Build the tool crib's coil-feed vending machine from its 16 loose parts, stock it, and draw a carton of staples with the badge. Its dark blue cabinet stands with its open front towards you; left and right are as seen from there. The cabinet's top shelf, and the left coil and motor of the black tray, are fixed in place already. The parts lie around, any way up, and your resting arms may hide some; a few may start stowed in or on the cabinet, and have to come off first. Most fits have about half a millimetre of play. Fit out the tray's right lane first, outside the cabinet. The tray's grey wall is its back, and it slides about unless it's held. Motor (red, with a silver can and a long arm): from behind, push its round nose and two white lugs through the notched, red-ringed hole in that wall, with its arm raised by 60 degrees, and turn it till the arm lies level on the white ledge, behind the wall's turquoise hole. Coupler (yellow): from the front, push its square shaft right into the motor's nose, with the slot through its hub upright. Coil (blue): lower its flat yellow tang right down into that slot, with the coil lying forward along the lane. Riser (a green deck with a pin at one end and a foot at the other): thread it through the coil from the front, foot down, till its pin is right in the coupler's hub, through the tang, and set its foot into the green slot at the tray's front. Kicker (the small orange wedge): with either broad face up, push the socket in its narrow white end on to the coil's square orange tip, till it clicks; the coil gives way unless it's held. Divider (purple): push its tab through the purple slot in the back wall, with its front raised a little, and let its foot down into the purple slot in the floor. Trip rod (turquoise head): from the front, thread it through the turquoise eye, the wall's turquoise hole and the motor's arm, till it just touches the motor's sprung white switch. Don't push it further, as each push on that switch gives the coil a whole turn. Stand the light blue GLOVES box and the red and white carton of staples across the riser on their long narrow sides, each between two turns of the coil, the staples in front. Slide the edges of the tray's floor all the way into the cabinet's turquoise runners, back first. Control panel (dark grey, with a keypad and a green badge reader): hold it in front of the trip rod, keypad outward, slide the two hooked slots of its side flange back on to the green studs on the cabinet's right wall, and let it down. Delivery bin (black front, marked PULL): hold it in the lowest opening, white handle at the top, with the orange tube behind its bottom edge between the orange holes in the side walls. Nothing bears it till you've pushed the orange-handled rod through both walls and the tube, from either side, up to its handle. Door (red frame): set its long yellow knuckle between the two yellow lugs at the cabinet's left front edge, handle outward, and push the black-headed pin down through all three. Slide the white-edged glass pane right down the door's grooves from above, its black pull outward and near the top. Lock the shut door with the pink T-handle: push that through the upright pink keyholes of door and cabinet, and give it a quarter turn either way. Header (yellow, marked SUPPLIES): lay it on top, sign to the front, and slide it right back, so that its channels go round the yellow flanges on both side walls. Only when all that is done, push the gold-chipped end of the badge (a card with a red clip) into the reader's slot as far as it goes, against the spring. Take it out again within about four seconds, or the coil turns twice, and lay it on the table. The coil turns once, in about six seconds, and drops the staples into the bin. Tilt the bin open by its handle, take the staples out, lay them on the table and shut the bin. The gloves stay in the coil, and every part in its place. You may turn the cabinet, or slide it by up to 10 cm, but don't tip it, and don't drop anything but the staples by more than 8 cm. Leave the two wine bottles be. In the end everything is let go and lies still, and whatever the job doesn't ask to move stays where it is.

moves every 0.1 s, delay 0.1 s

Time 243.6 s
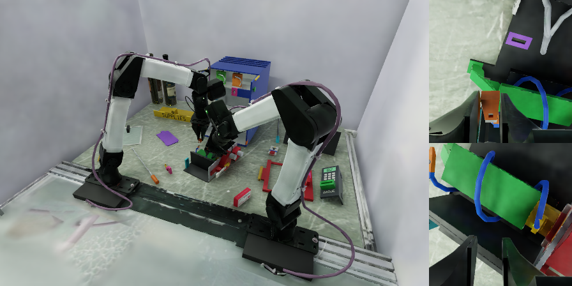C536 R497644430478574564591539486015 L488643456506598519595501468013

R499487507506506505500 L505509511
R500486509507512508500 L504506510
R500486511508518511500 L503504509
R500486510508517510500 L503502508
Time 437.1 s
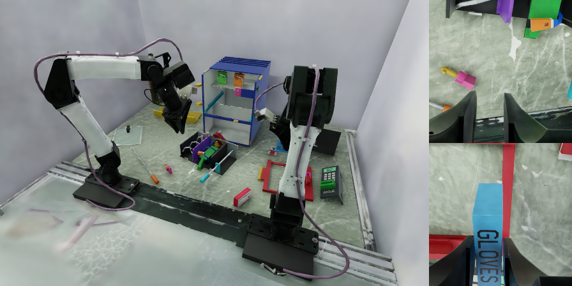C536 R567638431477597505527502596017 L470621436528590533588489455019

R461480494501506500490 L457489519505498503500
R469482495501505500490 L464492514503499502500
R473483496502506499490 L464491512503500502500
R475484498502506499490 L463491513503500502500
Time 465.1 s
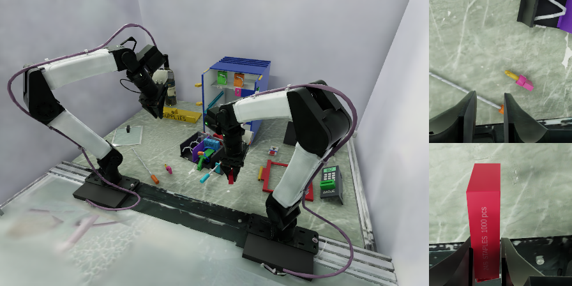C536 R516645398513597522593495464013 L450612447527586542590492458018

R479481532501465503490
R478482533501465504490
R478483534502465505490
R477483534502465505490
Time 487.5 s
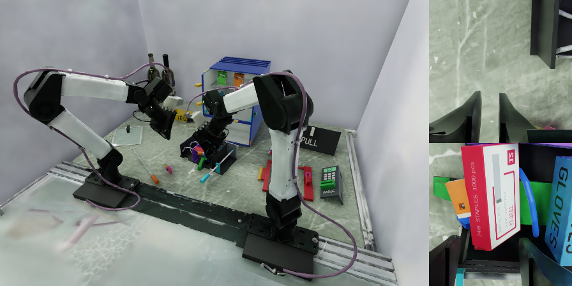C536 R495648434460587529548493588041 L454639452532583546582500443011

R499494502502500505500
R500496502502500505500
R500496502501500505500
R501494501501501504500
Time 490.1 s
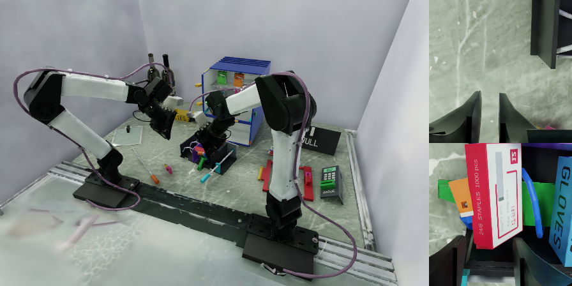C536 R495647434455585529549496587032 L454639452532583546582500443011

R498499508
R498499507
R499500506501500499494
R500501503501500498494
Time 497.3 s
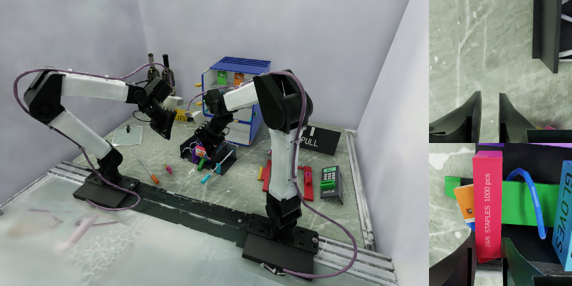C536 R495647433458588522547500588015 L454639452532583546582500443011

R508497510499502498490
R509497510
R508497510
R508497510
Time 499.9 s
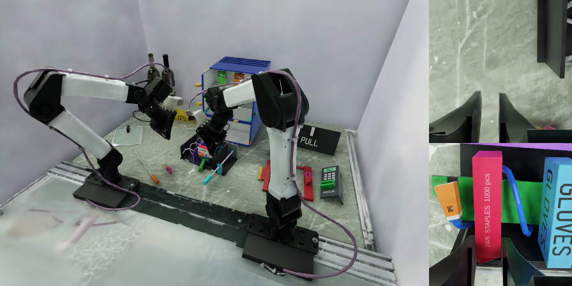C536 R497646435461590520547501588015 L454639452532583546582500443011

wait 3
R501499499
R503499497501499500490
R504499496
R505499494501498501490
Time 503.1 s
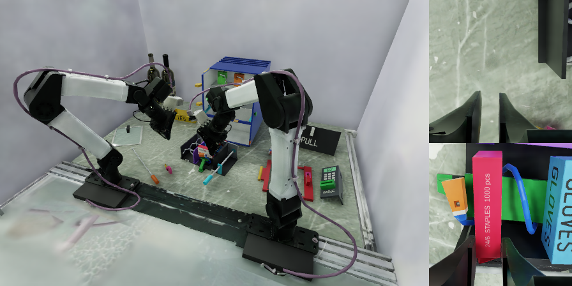C536 R497646434458588520545501589015 L454639452532583546582500443011

hold
hold
hold
hold
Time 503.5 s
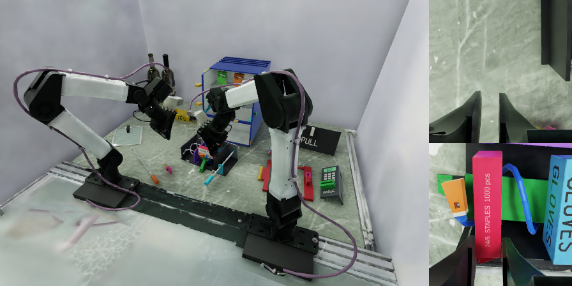C536 R498646433459589520545501589015 L454639452532583546582500443011

hold
R499501501
R500503501
R499504501
R500505502
R499507502
R499508502
R499509502
R499509502
R500500500
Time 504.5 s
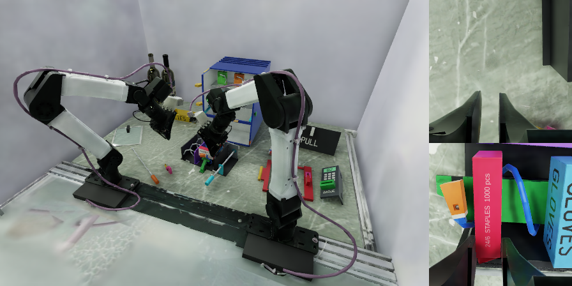C536 R498647433459589520545501589015 L454639452532583546582500443011

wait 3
R500500500500500500514
hold
hold
R498499502501500501488
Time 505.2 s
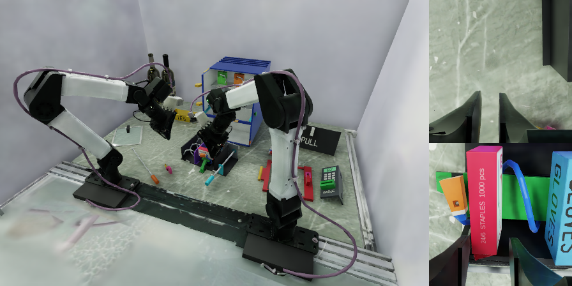C536 R499647432460589519546502589027 L454639452532583546582500443011

R497499502501500501487
R497499502501500501490
R497499502
R497499502
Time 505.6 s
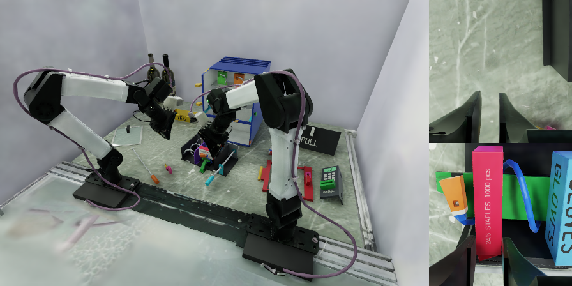C536 R499647432460589519546502589016 L454639452532583546582500443011

R497499502
R497499502
R497499502
R498499502
R498499502
R499499502
R499499501500500500509
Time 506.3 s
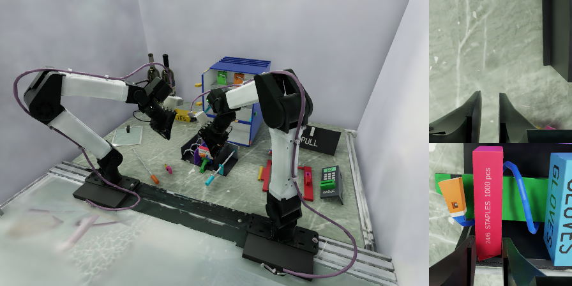C536 R498647433459589520546501589015 L454639452532583546582500443011

R499499501500500500509
R499500500500500500507
hold
hold
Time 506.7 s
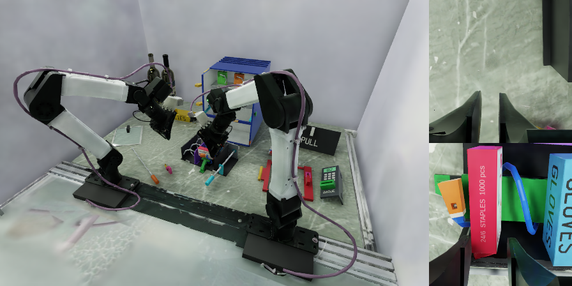C536 R498647433459589520546501589023 L454639452532583546582500443011

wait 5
R500498501
R499496501
R498494501
R497492501
R498492501500500500496
R498492502
R498494501
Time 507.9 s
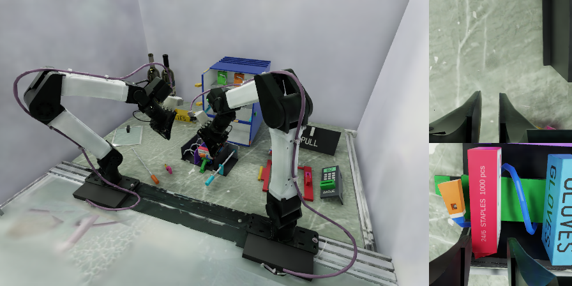C536 R498646433459589520546501589022 L454639452532583546582500443011

R498494501
R498495501
R499495501
R499496500500499500493
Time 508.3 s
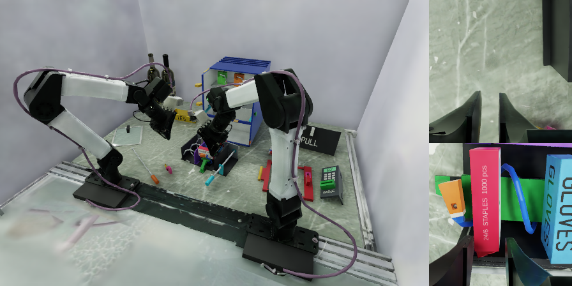C536 R498646433459589520546501589020 L454639452532583546582500443011

R499498499500499500493
R500500499500499500495
hold
hold
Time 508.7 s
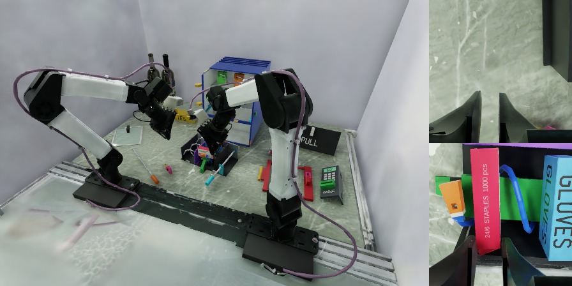C536 R498645434459589520546501589015 L454639452532583546582500443011

hold
R499500499500500500494
R500500499500500500494
R500500499500500500494
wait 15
R501500499
R501498499500499501490
R503499498501499502490
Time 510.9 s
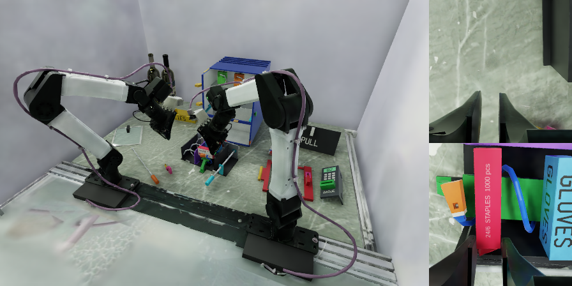C536 R498644433459589520546501589015 L454639452532583546582500443011

R505500497502498503490
R506502496502497505490
R506502499503497506490
R505502499501498505490
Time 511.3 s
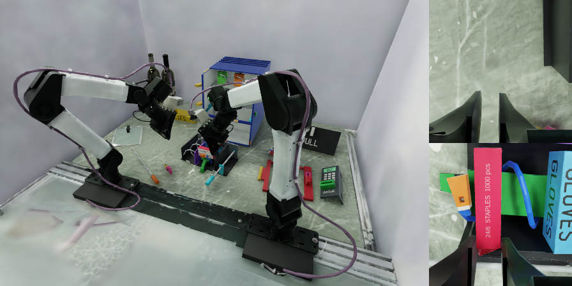C536 R498644432457587522544500590015 L454639452532583546582500443011

R504503500500499503490
R503503501
R503503501
R503503501
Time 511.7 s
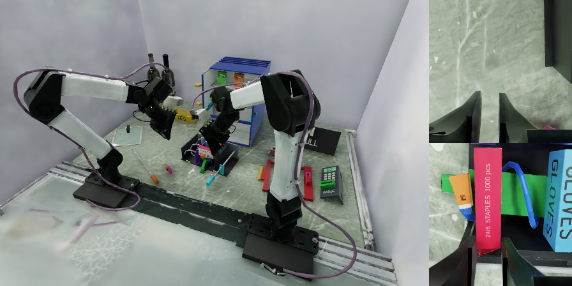C536 R499644432454586522544500590015 L454639452532583546582500443011

R503503501
R503503501
R502503501
R502503501
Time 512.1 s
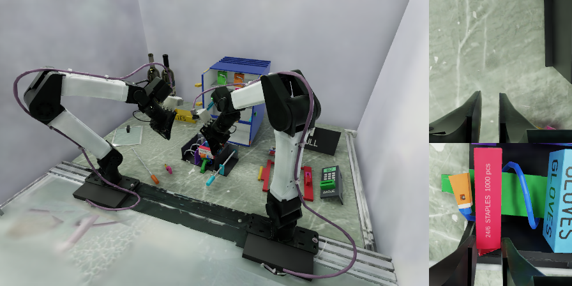C536 R499644432453585522543501590015 L454639452532583546582500443011

R502503501
R502503501
R502503500
R501502500
R501502500
R501502500
R501502500
R501502500
R501502500
R501502500
R501502500
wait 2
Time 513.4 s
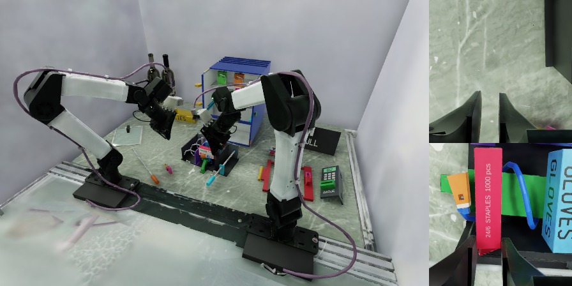C536 R499644432453585522543501590014 L454639452532583546582500443011

hold
R500502499
R500503499
R500505499
R500506499
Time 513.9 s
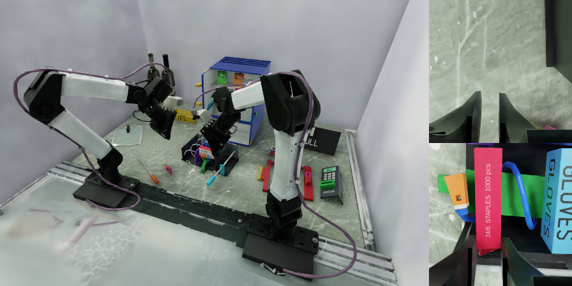C536 R499644432453586522543500590014 L454639452532583546582500443011

R500507499
R499507499
R500500500
hold
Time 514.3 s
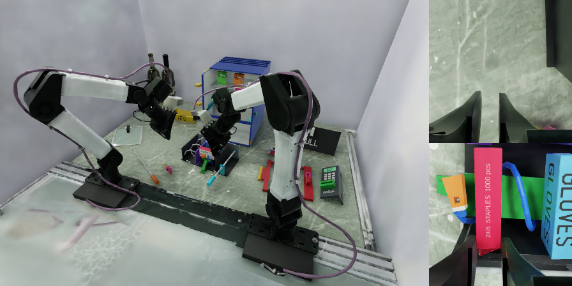C536 R500645432454586522543500590014 L454639452532583546582500443011

R500499500
hold
R500499500500500500514
R500499500500500500513
R500499500500500500512
hold
R498498500
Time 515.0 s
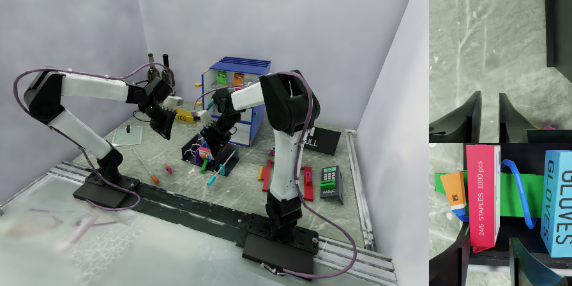C536 R500645432455586522544500590026 L454639452532583546582500443011

R498498500
R498498500
R498498500
R498498500
R498499500
R498499500
R498499500
R498499500
R498499500
R498499500
R498499500
R498499500
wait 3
R504489499
R508479497
R511468495501501501500
R512457496502502501500
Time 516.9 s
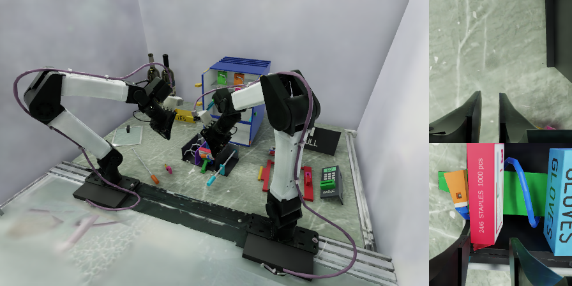C536 R501645431454586521544501590026 L454639452532583546582500443011

R508453496505509502500
R505456495506516502500
R505467491506522501500
R506476491506527500500
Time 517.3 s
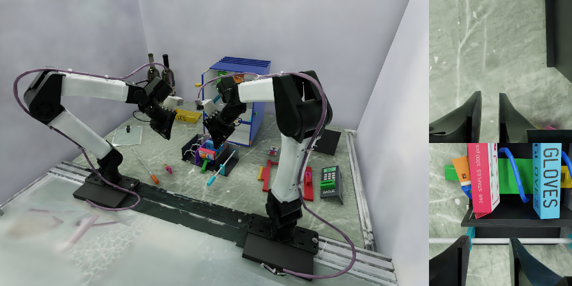C536 R502632431453583529550498586026 L454639452532583546582500443011

R505488490505529500500
R506494493505530500500
R506495497507532500500
R506495500509532501500
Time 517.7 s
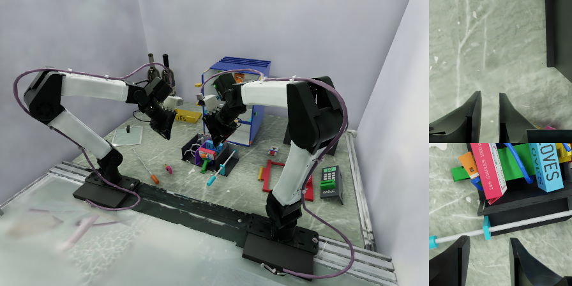C536 R503628426460582542568496573026 L454639452532583546582500443011

R506495500510533501500
R507496501511533502500
R507496503511532502500 L510491494499499500500
R508497504510529502500 L520483487499497500500
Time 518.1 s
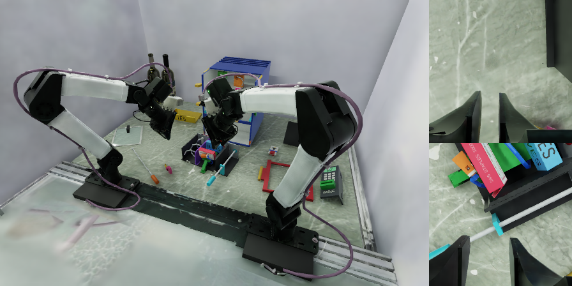C536 R502629423471579554584494554026 L454639452532583546582500443011

R508497505510527501500 L528474482500495500500
R508498505510526501500 L529489480500493500500
R508499503510525501500 L523509482499489501500
R508500503510525501500 L519528483498488503500
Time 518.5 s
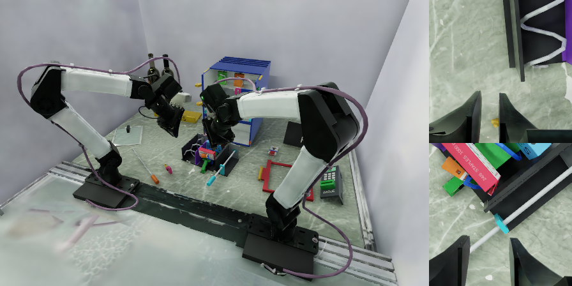C536 R503630422482576562593493536026 L464634446534582546581499441011

R509498504509520501500 L512524490499489502500
R509500503510523501500 L507514497501491500500
R510504502511526500500 L501504503502493498500
R509508499512529500500 L499502504502495498500
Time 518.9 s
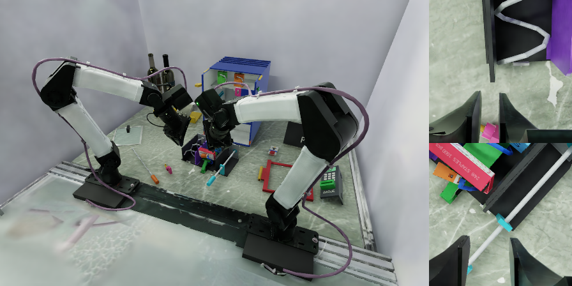C536 R503631421491573568598493520026 L468640442529584546584500446011

R510513499512532500500 L498502503502496499500
R513517499512534499500 L497503502502497500500
R515519498512535499500 L497502501
R517522496512534498500
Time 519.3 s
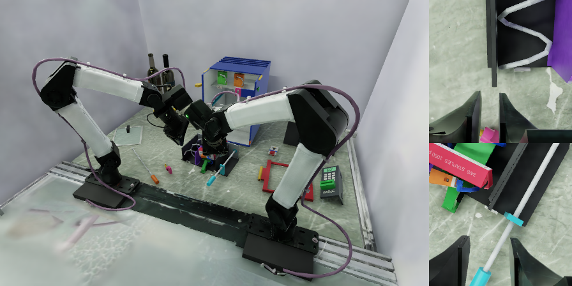C536 R501636419506569572600496496026 L468640443528583548586500449011

R517521496512533498500
R517513499512526497500
R516509501511521497500
R513503503512517497500
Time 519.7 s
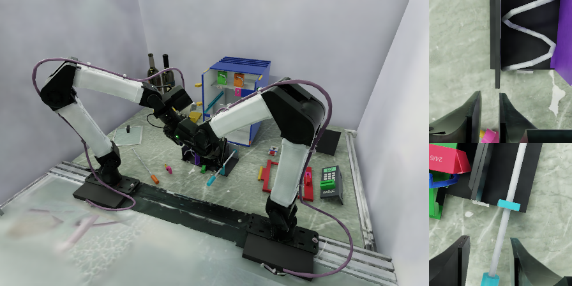C536 R503645416524567571596497471026 L468640443527583549587501450011

R511503503511514496500
R510503503509511495500
R509500504509509495500
R509498505509509495500
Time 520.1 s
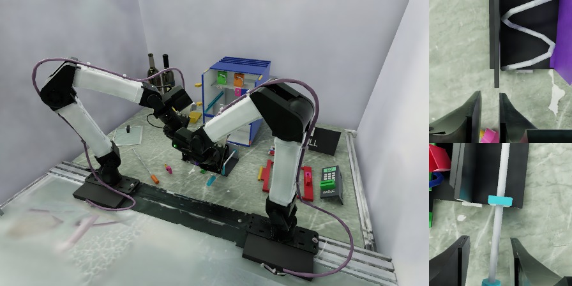C536 R504650415531565569592500460026 L468640443527583549587501450011

R508498504509508494500
R508498504508507494500
R507495505508505494500
R506491506508504494500
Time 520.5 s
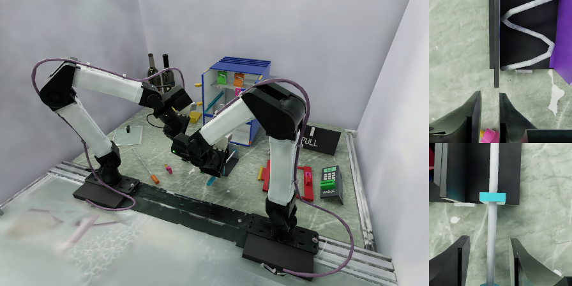C536 R505653415535564568589501454026 L468640443527583549587501450011

R506489506508502494500
R506489506507502493500
R506488506507501493500
R507488506507501492500
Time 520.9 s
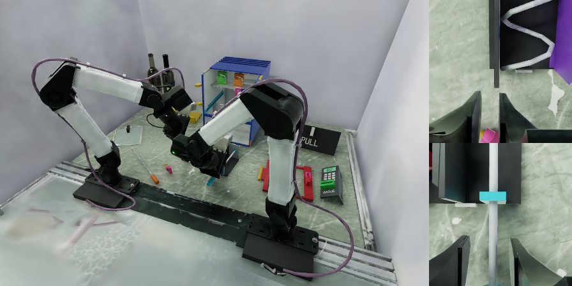C536 R504653415536564568588503452026 L468640443527583549587501450011

R506489506506500493500
R506492505505500494500
R505494504504500496500
R503497503503500497500
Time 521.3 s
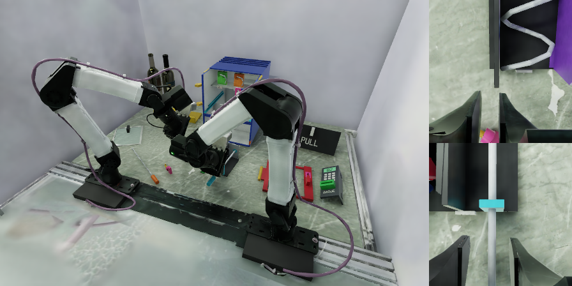C536 R505651416539559570587500451026 L468640443527583549587501450011

R501498502
hold
hold
hold
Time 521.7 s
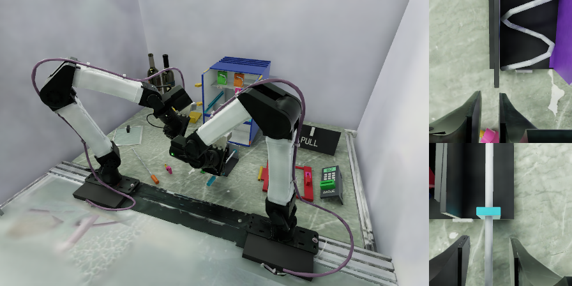C536 R506650416540557572587499451026 L468640443527583549587501450011

hold
R501505504 L502506503
R504509508 L505511506
R506512511 L507514509500500499500
R509515512 L509515510
R512516510 L509514510
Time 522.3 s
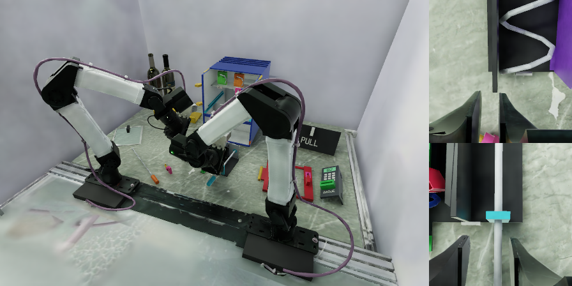C536 R505651418539556573588502452026 L469642443527583549586501450011

R510514506 L507509509
R509512504 L507508509
R509513504 L506508509
R511514504497500499500 L506510509500499499500
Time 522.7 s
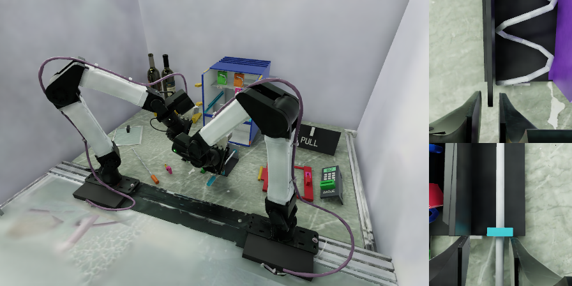C536 R506653421539556573588502452026 L470645445528582549586501449011

R511515505497500499500 L505511509
R511514504497500500500 L504509508
R509512502 L503506507
R508510501497500500500 L503505506
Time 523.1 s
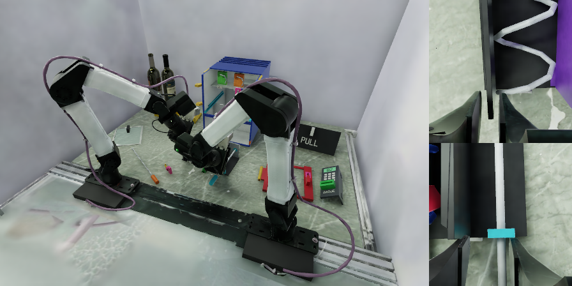C536 R508654422539556573588501452026 L471647446528582549586500450011

R506509500497500500500 L502504505
R506509499497500500500 L501505505
R506509499 L500505505
R506509499 L500504504
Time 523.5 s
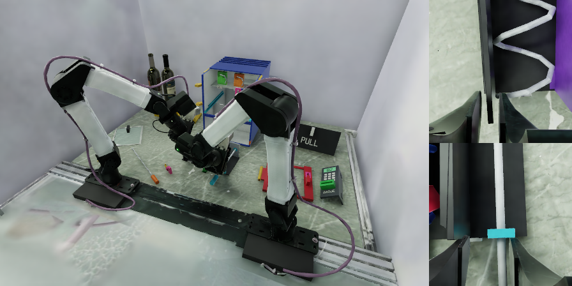C536 R508654423539556573588501452026 L472647447529582550586500450011

R506508498 L501502502
R504506498
R502504498
R499502498
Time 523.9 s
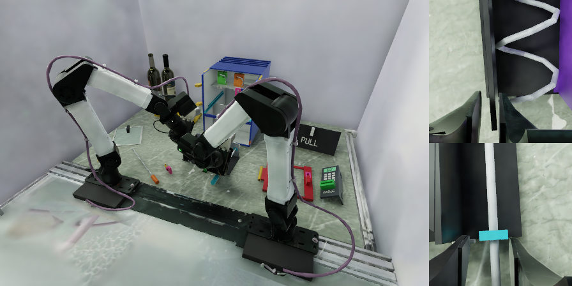C536 R510656423540557572587500451026 L472648447528582549587500450011

R499501498
hold
hold
hold
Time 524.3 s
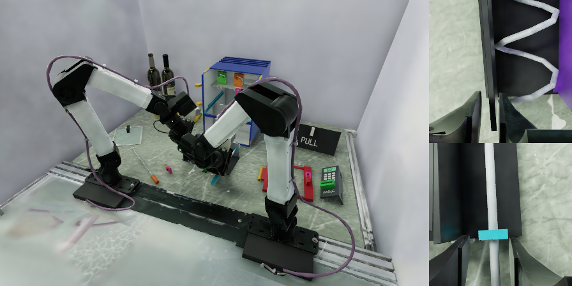C536 R510657423539558572588500452026 L472648447529582549587500450011

R502499499500497500500 L500500501500495500500
R504499499500494500500 L500500502500491500500
R504498502501494501500 L500499502500492500500
R501493508502496503500 L501497502501493499500
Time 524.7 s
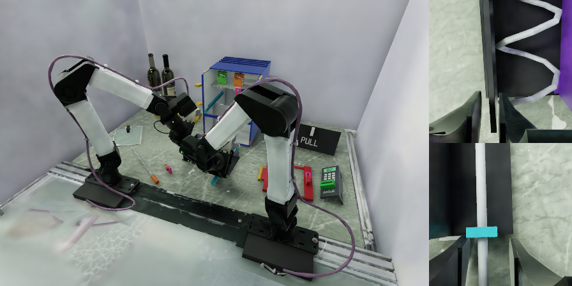C536 R512659421539558571589496454026 L472649447527583549588500452011

R497489515504498504500 L501493502502495499500
R498490515503499503500 L502493502502496499500
R498490513504500503500 L501493502502497499500
R498490511504500503500 L501493502502497500500
